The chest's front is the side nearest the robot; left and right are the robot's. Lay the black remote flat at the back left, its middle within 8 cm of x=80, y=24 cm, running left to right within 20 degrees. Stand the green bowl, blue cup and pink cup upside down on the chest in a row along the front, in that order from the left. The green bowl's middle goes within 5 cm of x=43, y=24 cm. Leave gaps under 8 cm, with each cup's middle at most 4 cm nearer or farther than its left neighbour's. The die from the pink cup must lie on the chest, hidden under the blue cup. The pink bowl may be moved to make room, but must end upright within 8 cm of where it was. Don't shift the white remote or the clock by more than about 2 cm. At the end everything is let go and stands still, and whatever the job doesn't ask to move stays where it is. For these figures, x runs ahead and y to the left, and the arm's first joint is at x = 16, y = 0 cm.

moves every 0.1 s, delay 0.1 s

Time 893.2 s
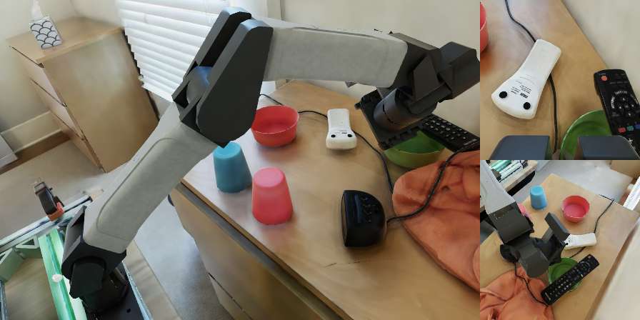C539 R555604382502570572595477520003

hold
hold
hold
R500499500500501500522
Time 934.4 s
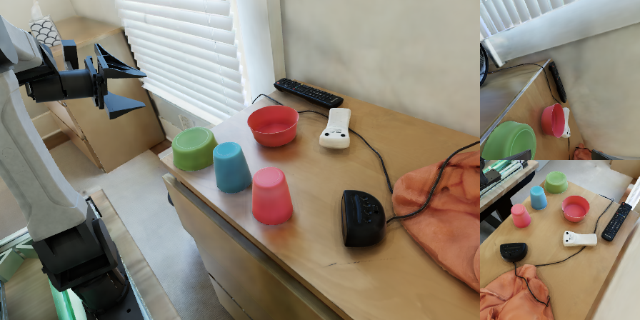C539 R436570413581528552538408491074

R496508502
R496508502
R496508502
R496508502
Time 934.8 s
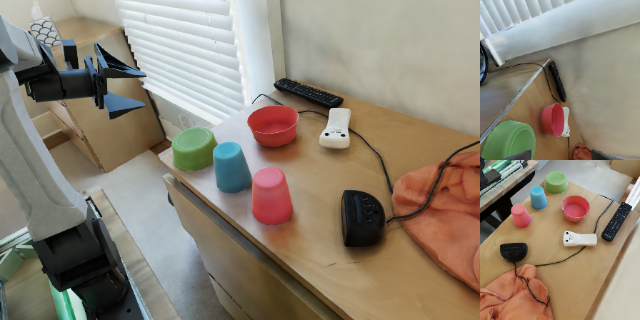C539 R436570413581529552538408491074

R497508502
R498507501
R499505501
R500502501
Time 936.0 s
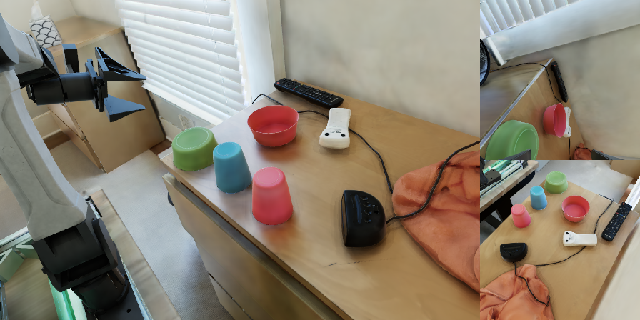C539 R435572413581529552538408492074

hold
hold
hold
hold
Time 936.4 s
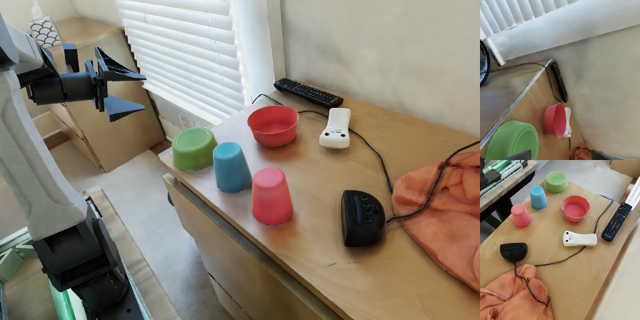C539 R435572413581529552538408492074

done
